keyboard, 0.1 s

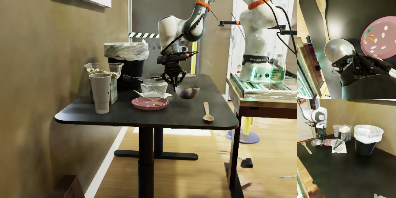R 136 304 1298, 16 99 -2, -97 16 17, 4. Camera 388, 0 27 96, 100 0 0

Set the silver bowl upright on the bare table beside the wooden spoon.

> d1 f3 x4
